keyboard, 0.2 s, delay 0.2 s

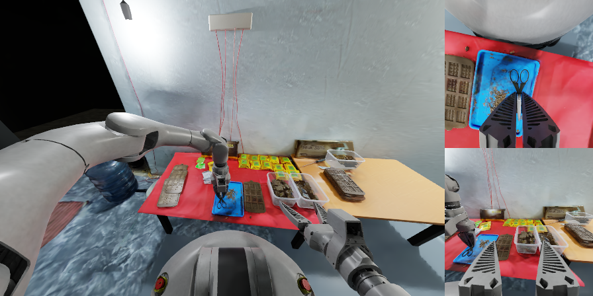R 285 454 292, 1 38 92, 100 2 -1, 119. L -15 632 466, 0 100 0, -100 0 -9, 12. Base. Camera 657, -1 55 84, 100 1 0

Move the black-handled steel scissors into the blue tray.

R> x1 L> w1 x12
